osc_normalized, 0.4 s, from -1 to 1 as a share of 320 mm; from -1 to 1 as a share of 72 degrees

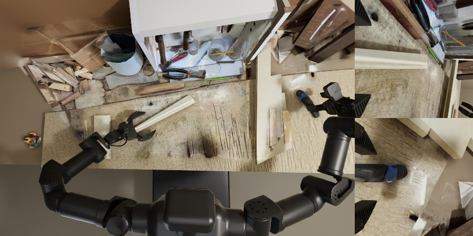R 499 -634 68, 33 12 -94, 57 -82 10, 80. L 389 205 29, 46 -75 -48, -85 -53 1, 108. Camera 278 -17 1201, 11 7 -99, 1 -100 -7

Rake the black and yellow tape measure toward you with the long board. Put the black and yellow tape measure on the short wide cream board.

[0.000, 0.000, 0.000, 0.000, 0.000, 0.000, -0.49, -0.001, 0.001, 0.075, 0.000, 0.000, 0.000, -1.00]
